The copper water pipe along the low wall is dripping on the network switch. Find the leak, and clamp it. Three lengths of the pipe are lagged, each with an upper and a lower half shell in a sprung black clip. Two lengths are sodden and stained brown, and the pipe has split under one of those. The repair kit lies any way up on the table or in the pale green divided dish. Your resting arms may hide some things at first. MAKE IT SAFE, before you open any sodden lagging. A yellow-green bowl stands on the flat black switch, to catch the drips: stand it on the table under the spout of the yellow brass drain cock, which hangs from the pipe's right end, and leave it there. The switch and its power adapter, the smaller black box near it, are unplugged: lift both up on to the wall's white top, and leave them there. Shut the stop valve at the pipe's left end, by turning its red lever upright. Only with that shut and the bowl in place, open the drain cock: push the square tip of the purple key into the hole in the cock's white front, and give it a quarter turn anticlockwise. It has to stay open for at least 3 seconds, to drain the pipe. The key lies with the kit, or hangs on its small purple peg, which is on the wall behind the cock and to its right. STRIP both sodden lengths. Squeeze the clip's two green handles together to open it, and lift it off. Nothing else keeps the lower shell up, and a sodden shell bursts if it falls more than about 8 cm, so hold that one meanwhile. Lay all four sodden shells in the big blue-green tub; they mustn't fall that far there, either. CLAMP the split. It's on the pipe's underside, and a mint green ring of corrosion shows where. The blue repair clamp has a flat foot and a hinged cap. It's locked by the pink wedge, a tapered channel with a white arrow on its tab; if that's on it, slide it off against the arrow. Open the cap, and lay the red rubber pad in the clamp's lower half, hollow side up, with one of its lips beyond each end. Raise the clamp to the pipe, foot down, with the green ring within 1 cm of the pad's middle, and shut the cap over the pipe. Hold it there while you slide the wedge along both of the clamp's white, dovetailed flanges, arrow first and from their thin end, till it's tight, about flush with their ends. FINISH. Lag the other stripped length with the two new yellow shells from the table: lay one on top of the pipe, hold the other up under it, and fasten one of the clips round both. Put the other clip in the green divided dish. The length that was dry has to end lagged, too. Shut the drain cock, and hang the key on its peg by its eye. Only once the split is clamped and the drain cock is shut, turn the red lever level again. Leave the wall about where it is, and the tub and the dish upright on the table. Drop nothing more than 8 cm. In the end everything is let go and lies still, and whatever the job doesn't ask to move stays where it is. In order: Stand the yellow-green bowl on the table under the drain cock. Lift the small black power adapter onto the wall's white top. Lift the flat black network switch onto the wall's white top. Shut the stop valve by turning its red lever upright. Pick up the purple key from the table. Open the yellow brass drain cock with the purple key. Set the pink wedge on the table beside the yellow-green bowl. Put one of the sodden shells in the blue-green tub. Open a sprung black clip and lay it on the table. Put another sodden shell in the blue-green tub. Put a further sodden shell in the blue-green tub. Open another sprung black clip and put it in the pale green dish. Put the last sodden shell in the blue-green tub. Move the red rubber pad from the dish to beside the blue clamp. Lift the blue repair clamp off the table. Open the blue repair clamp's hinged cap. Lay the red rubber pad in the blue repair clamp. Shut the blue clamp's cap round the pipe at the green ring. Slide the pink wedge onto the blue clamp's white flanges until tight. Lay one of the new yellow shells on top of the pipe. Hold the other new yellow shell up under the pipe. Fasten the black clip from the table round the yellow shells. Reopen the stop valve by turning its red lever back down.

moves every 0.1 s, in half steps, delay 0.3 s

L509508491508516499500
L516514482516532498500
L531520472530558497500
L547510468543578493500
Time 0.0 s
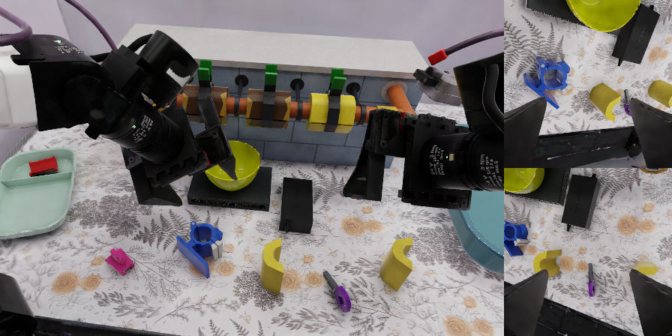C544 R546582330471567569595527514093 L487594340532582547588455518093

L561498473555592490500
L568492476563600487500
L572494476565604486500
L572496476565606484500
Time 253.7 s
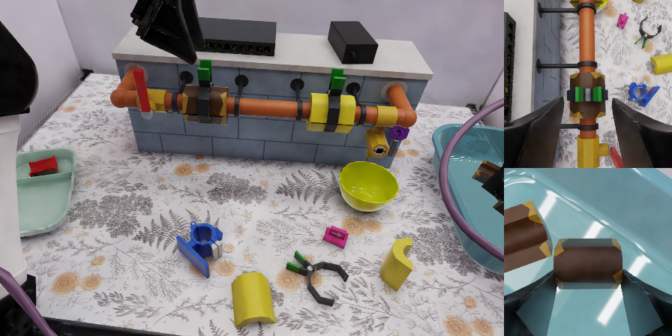C544 R637622357571560535546498411070 L484555374582557493493497400055

R502496504
R502496504
R500498504
R501498506
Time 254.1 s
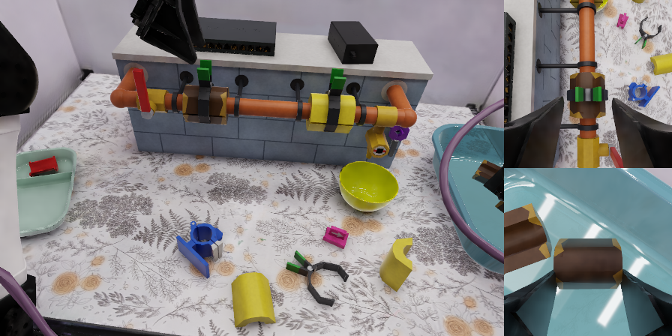C544 R638620356572560535545498411070 L484555374582557493493497400055

R501498506
R500498504
R500498504
R500498504
R502498504
R500498504
R500498504502500500516
R500498504502500500516
R500498502502500500515
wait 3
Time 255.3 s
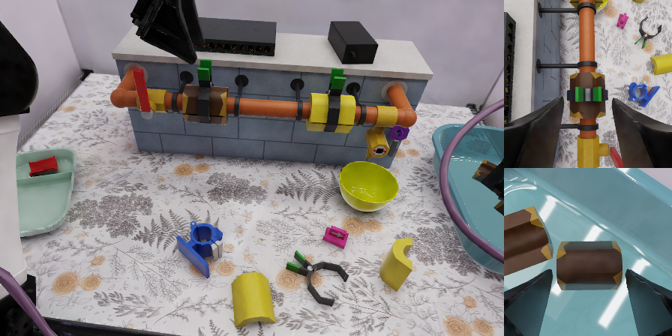C544 R638620357573559536545498411084 L484555374582557493493497400055

R500502498
R494458501502502500500
R491412505506502497500
R472386481504502498500
R457378459502502498500
R423416424492492503500
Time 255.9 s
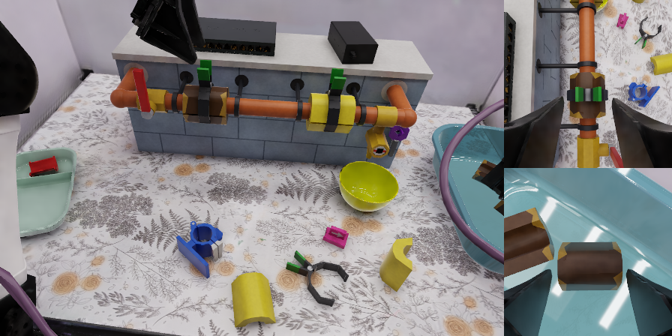C544 R638618357573558536545499411085 L484555374582557493493497400055

R402458403483484506500
R366492399480460504500
R337518400480438502500
R323526414482422498500
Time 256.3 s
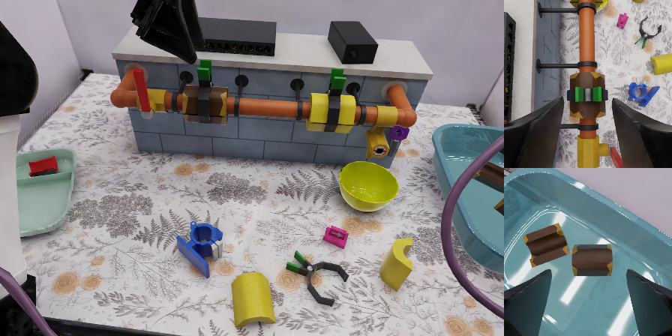C544 R632595354575551543547505412085 L484555374582557493493497400055

R321522430485414494500
R324524444487418489500
R329532449486422485500
R331536463492436485500
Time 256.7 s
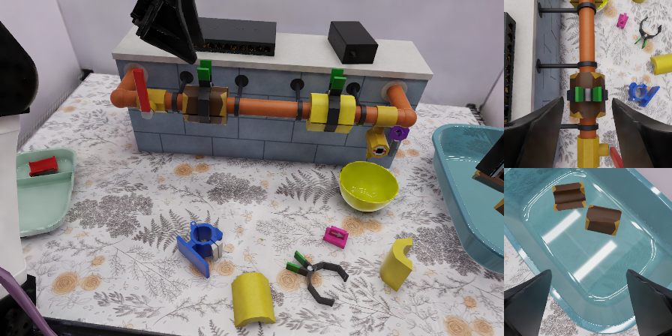C544 R608589341561548563570506429085 L484555374582557493493497400055

R338534474498448484500
R342530488506462485500
R347524498513472486500
R343504514523480493500
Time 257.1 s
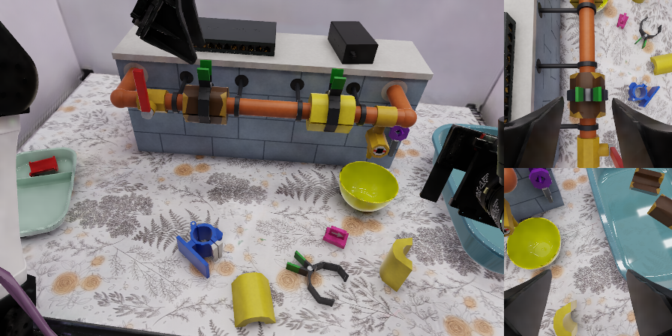C544 R577586336528541587594505467085 L484555374582557493493497400055

R334484523530482501500
R329470534535488508500
R321460541538490512500
R318454549538496514500
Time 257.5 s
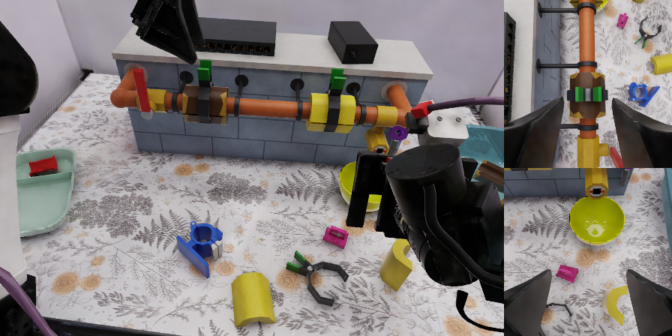C544 R550590334508536593600497492085 L484555374582557493493497400055

R319458551538498514500
R317464553538502512500
R315466554539502510500
R343470550535506508500
